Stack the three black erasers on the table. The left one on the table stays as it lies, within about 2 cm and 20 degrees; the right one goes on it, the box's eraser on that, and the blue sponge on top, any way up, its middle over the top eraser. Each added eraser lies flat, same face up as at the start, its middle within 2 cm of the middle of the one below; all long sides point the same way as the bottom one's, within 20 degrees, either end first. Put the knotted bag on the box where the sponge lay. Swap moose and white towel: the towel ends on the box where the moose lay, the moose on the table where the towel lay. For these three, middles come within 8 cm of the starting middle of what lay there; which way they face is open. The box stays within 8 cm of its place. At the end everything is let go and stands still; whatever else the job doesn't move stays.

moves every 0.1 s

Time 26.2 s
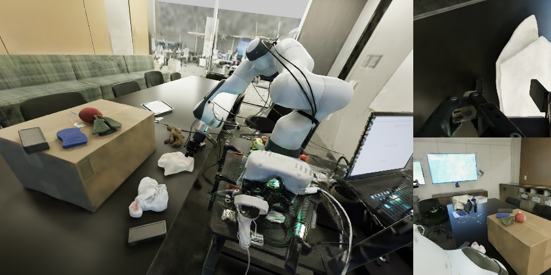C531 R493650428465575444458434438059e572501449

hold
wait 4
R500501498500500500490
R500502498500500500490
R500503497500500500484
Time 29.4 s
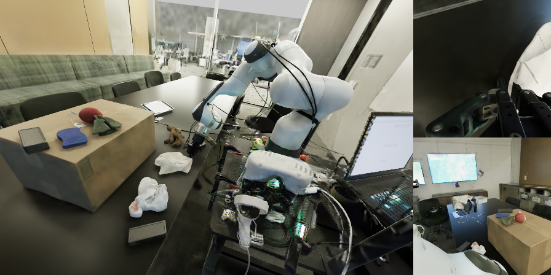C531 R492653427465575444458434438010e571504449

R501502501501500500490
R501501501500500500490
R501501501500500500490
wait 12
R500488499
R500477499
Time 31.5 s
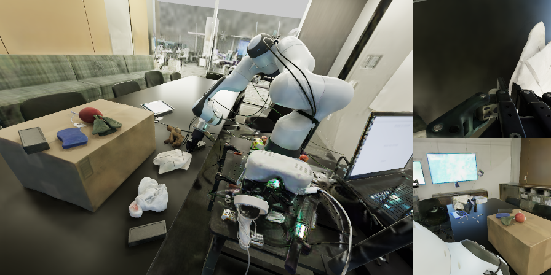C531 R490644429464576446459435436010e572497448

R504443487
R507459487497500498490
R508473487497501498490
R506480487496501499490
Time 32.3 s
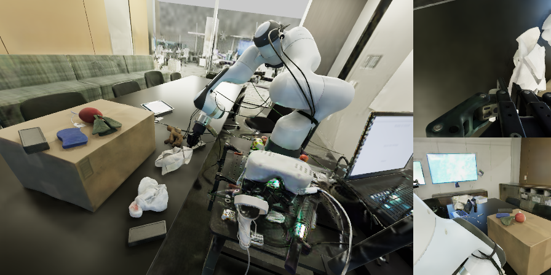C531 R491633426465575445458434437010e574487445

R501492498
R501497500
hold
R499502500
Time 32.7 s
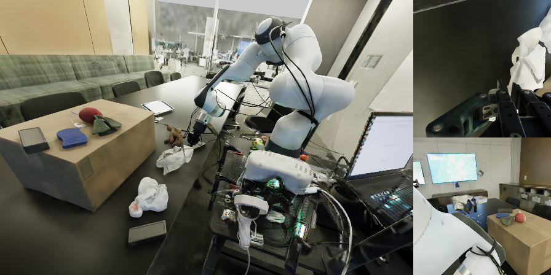C531 R492631426465575444458434437010e575485444

R499503500
R498503501
R498503501
R498503501
R498503501
R498503501
R498503501
R498503501
R498503501
R499502502
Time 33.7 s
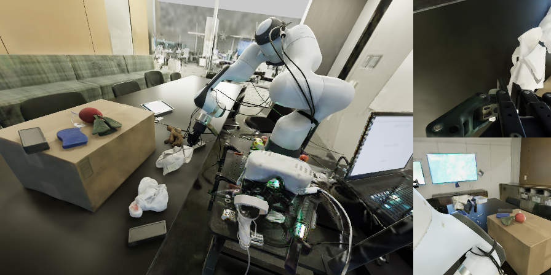C531 R491632425465575444458434438010e575485444

R499502501
hold
hold
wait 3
R497485502505500497490
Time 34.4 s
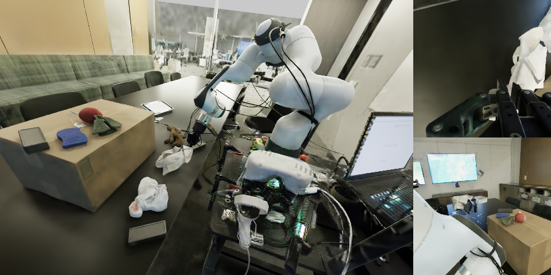C531 R491632426464575444459434438010e574485444

R493470503510500494490
R488449503517499490490
R486431501522499485490
R487419499526498482490
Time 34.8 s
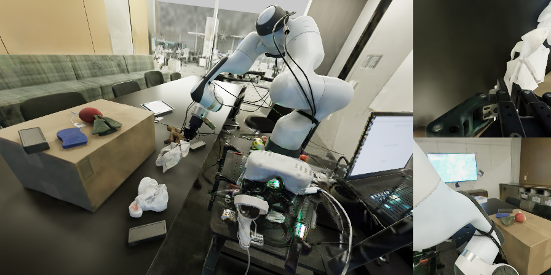C531 R485622428469582453456443430010e569474436

R490413499529498481490
R492411500529499482490
R497412502528499482490
R500413503520498486490
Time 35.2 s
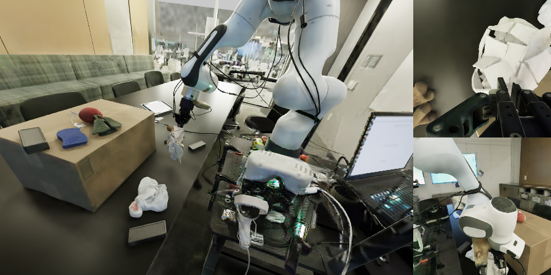C531 R476598427483595473452469418010e560452410

R500414504512497491490
R499417504506497494490
R495419504503497496490
R488419499501497498490
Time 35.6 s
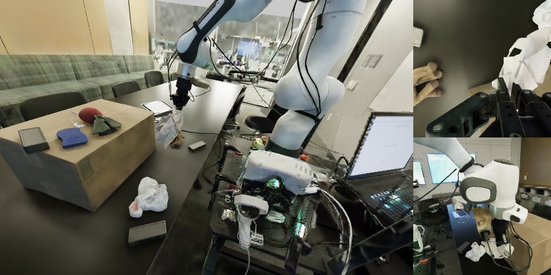C531 R474574429489597480455478414010e564442392

R483419494499496499490
R478420490499495499490
R474422488498494499490
R463430484498494500490
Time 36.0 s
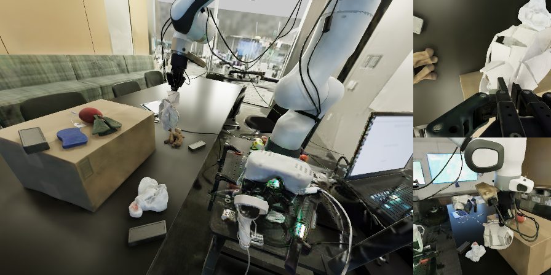C531 R467551427491597480460478411010e566439384

R453438481498495500490
R442455477497495499490
R434471475497495498490
R427489476497495498490
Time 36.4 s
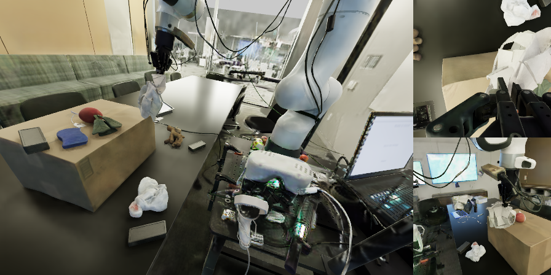C531 R451536420490597478467476409010e562441386

R423502477497496498490
R421509478496496498490
R420511479496496497490
R426518490495497498490
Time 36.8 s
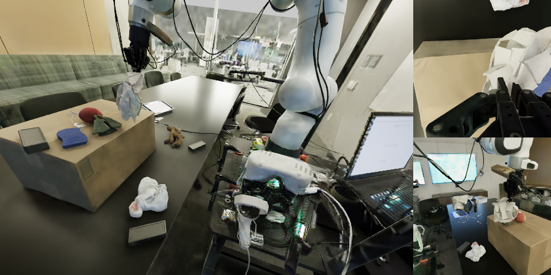C531 R429537412491597475473474407010e550450397

R431524502495498498490
R456534525493500499490
R478541542491501499490
R497542554488502500490
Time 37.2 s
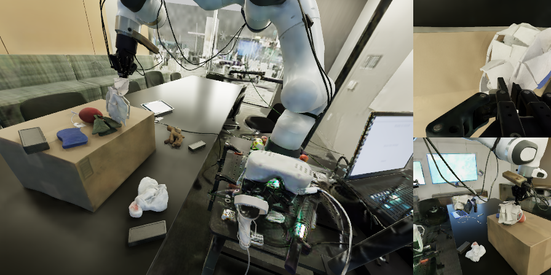C531 R417546417491594468475467409010e538463407

R507540558486501502490
R511536556483501503490
R513535552482500503490
R511537545481500503490
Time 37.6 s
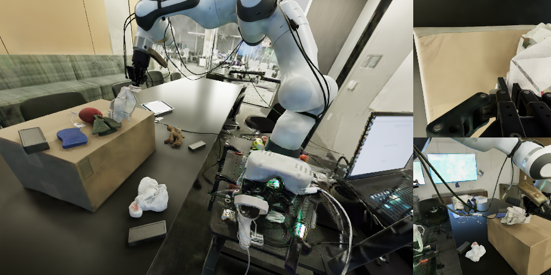C531 R421558435488589455476454415010e538473419

R508538540481500504490
R504541535481500504490
R503543532481500505490
R501542527483500505490
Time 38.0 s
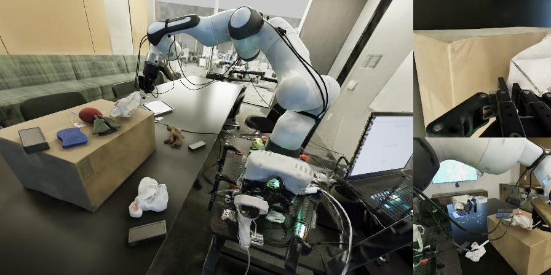C531 R425570445485579441478439424009e537487428

R500540523486501505490
R499536518488502505490
R498531514490502505490
R498519509493501504490
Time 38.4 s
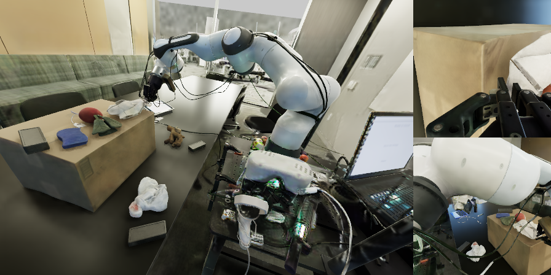C531 R426582451480572433481430431009e536500432

R498509505495501502490
R499501502497500501490
R499497500
R499496498
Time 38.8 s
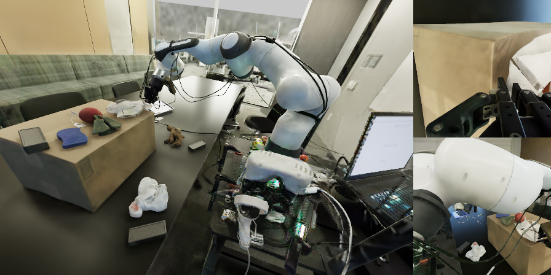C531 R425583452478570432483429432009e536504433

R500498498
R500500498
R500502498
R499502499
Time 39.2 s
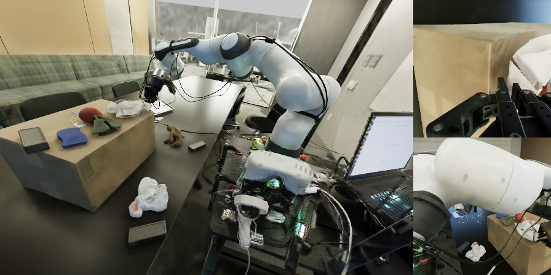C531 R426583452478569431483428433009e535504433

hold
hold
hold
hold
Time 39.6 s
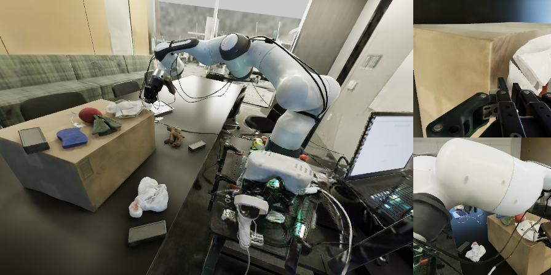C531 R425583452478569431483428433009e535505433

hold
hold
hold
hold
R501500500500500499526
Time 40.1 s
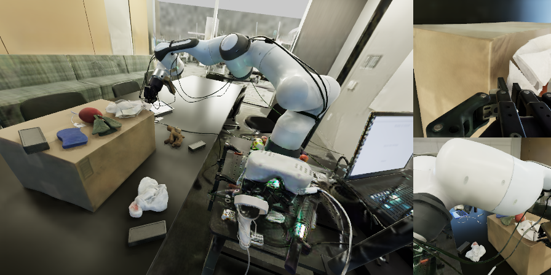C531 R425583452478569431482428433010e535505433

R501500500500500499526
R501500500500500500525
R500500500500500500515
R501501500500500500506
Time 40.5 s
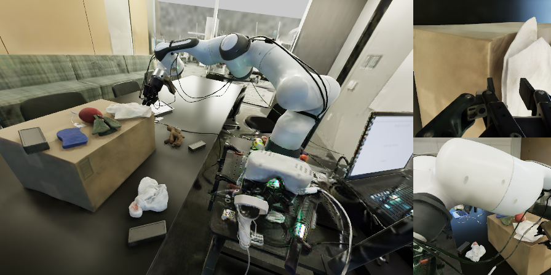C531 R425583452479569431482428433035e535505433

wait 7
R504490511
R507480521
R513469539505502498540
R516463552510504496540
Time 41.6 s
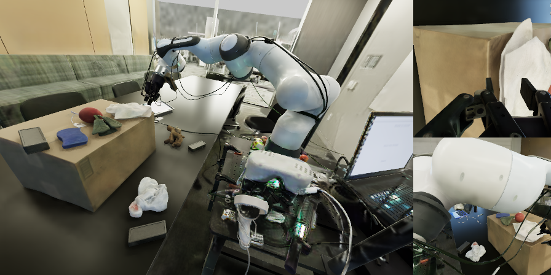C531 R427578458478570432481429433043e535505433

R523483560515506493537
R530504562520507490528
R534529556522508489518
R534546552523509489509
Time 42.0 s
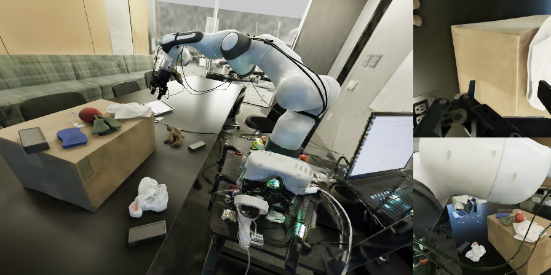C531 R434578475478581446471442424075e537502434

R536556546523509490500
R538558543524508490500
R539556541524508490500
R539553540524509491500
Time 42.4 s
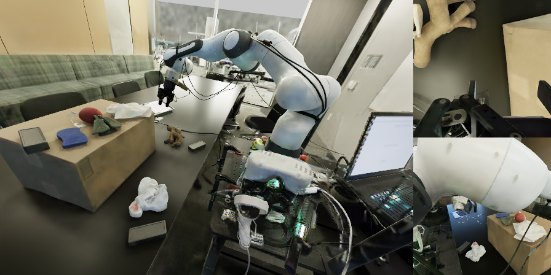C531 R443597489481592467458462418075e540499435

R538552538524509492500
R536552537525509492500
R528556531525509493500
R519559525525509493500
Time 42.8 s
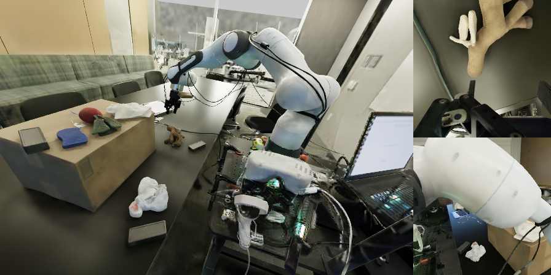C531 R453616502486598490446484417075e540498435

R508555514521507495500
R498552507517504497500
R494535503511501498500
R493519502508500499500
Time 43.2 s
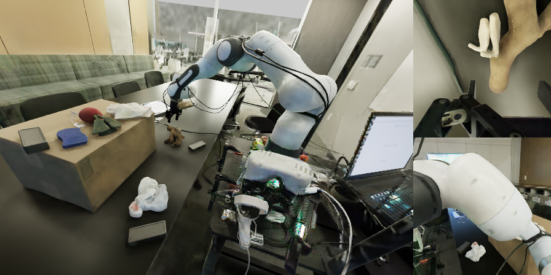C531 R456630504490599504440497420075e536503433

R493505503505499500500
R493498505505498500500
R493497504504498500500
R493499502504498500500
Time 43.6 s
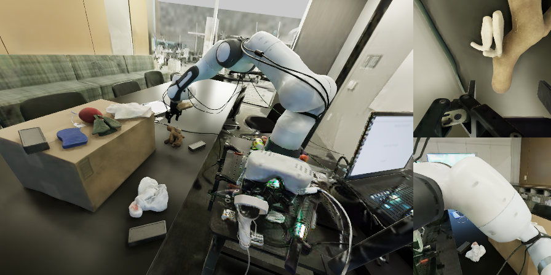C531 R455631505491599506440499420075e535504432

R494500500503498500500
R495501499
R498502499
R500502500
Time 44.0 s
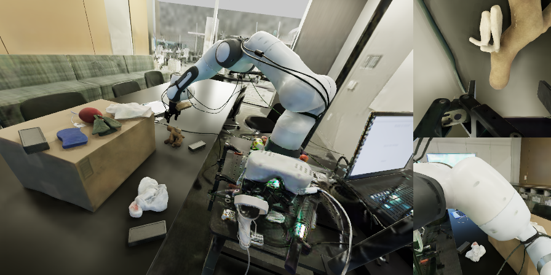C531 R454630505490599508442501419075e534504432

R501502501
hold
hold
hold
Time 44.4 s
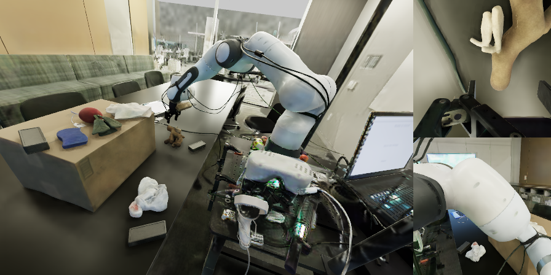C531 R454631505491599508442501419075e534504432

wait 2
R497511501500506501500
R495522503500511501500
R494534504500510501500
R492542504500506501500
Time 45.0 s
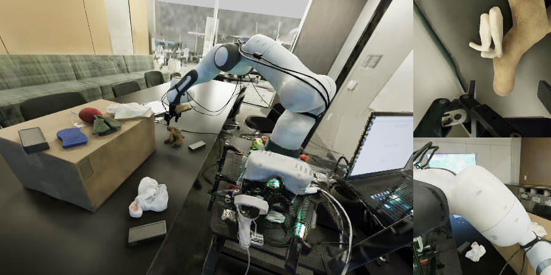C531 R454636505491599509436501423075e533509432

R490544505500503501500
R490543506
R490537507
R490531506
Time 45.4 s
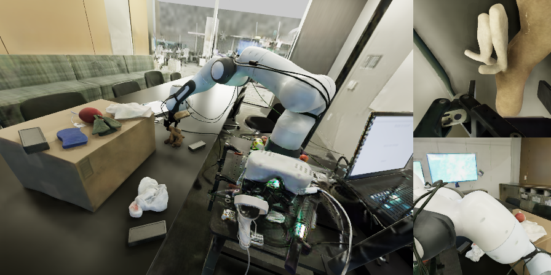C531 R453648506491599510435501424075e532521432

R492519505
R494510503
R498500500
R501493498
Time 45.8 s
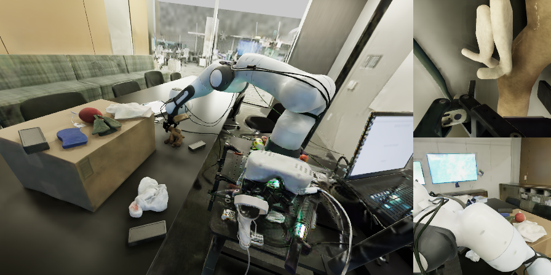C531 R451652507490599511434502425075e532528431

R502492497498500499460
R503493496497500499460
R503494496497500499460
R503495495497500499460
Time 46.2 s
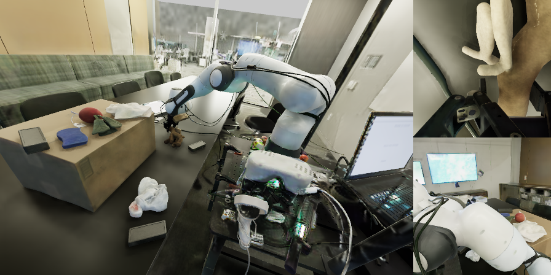C531 R451652508489599511434502425047e532527431

R503495495497500499460
R503495495497500499460
R504495495497500499467
R504496495497500498471
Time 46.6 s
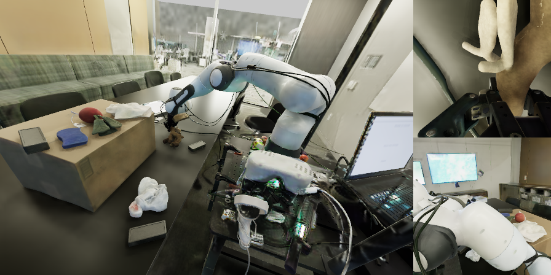C531 R451651507489599510434501425028e532527431

R504497496498499498471
R503498497499499499471
R502499498
R501500498
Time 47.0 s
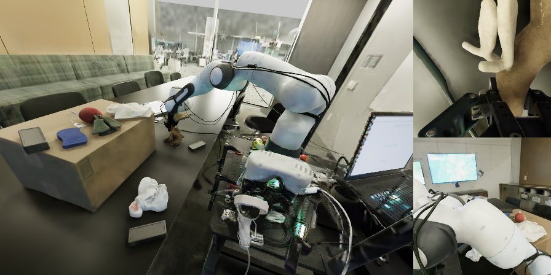C531 R452650506491599509434500425028e532525431

hold
hold
R499487501
R499474502
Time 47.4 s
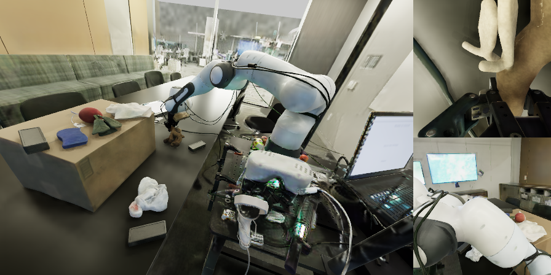C531 R452649506491599508434500424028e532523431

R500457495
R502444488500499500490
R509449467
R515458448500499501490
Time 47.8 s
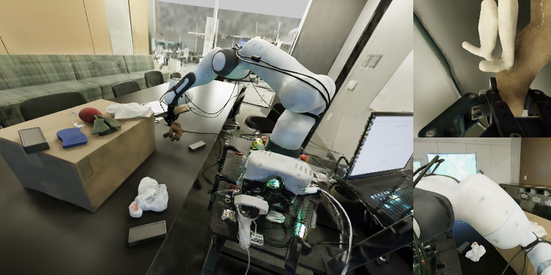C531 R452636503491599509436501423028e532509430

R519475431500499501490
R523487421
R524494418501499500490
R524494420501498501490
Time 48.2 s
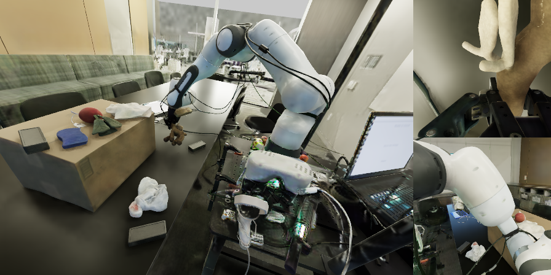C531 R457633482491599507437500422028e531492425

R521492423
R519490425502498501490
R516490427503498501490
R514491427503497502490
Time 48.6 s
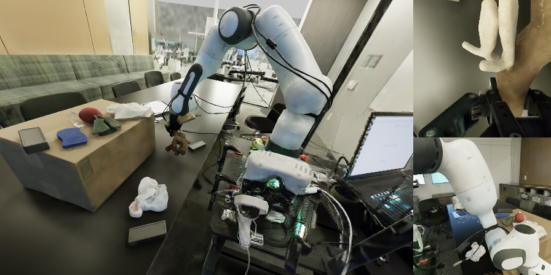C531 R464633460492600506439500421028e530481417

R509506435503497502490
R506521443502497503490
R499532463502497503490
R493538480502497503490
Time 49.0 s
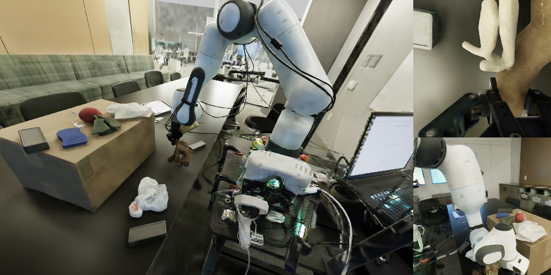C531 R470638443493600506440501420028e526479410

R487540494502498504490
R482540500502498504490
R478531503502498504490
R475522502502498504490
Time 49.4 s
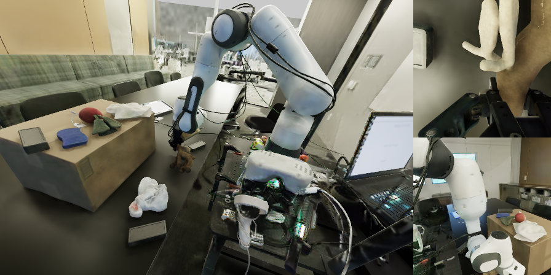C531 R473646442494600507440502420028e523485411

R473514501502498505490
R474509500501498505490
R475507500501498504490
R476507500501498504490
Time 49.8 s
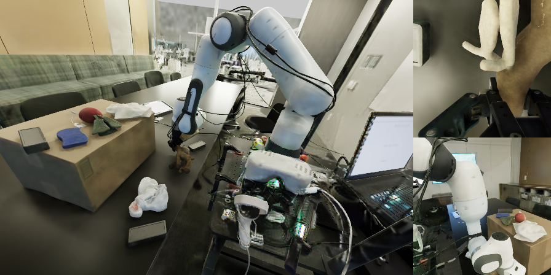C531 R471647442493599508441502419028e522487411

R479507499501499504490
R484506499500499503490
R490504499
R495501500
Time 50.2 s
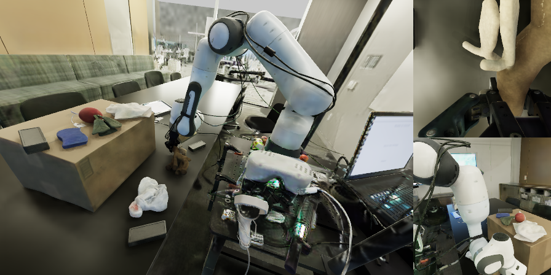C531 R467650442490599508442501419028e521490411

R498499500
R501497500
R502497500
R503497500
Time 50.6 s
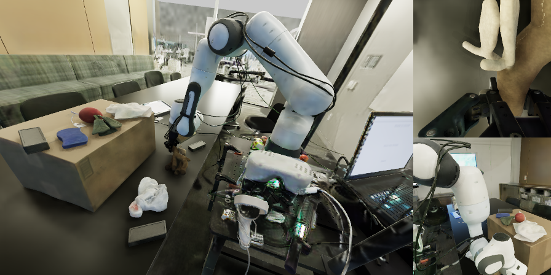C531 R466650442490599508442501419028e521490411

R503497500
R503497500
R502497499
R502498498
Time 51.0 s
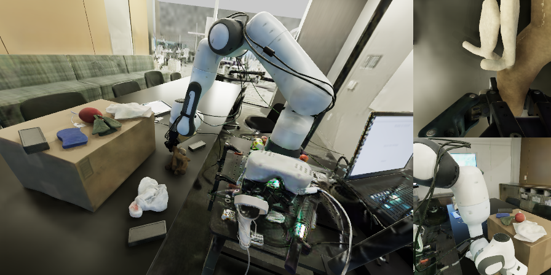C531 R466650443489599508441500419028e521490412

R502498498
R502498498
R502498499
R502498499
R502498499
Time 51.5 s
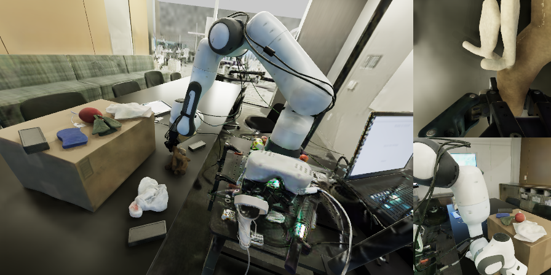C531 R466649442489599508441500419028e521490412

R501499500
R501499500
hold
hold
hold
